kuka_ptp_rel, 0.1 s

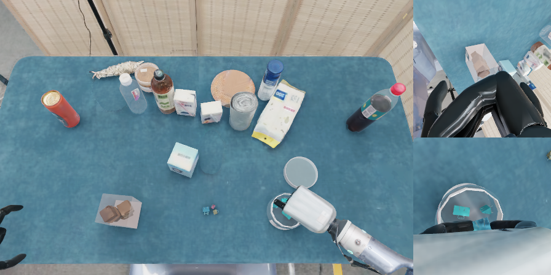R joints 33 -76 -8 -70 -113 73 -7, 339 -224 79, 5 26 -97, 46 85 25, 20, tips -9 99 108, -24 119 137, -27 79 86, -39 82 70, -56 79 65. L joints 51 -110 -97 -101 37 -45 85, 243 406 205, 37 -54 -76, 91 5 41, 98, tips 14 74 134, 26 160 137, 30 80 88, 41 83 68, 58 79 64. Camera 235 -11 846, 36 2 -93, 4 -100 0

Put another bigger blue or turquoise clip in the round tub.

R: PTP_REL {A1 -0.08, A2 -0.14, A3 -0.03, A4 0.19, A5 -0.03, A6 0.04, A7 0.05}
R: GRIP(0.0)
L: GRIP(100.8)
